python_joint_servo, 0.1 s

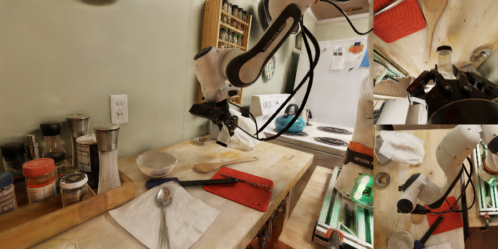R joints 8 7 16 -133 -33 119 145, 439 92 121, -6 -51 -86, 99 -15 2, 48. Camera 64 762 323, 65 -72 -23, -73 -68 5
arm.servo_j([0.143, 0.131, 0.280, -2.318, -0.584, 2.085, 2.527])
arm.gripper.move(0.048)

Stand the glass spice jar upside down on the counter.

arm.servo_j([0.219, 0.378, 0.268, -2.066, -0.745, 1.826, 2.613])
arm.gripper.move(0.007)
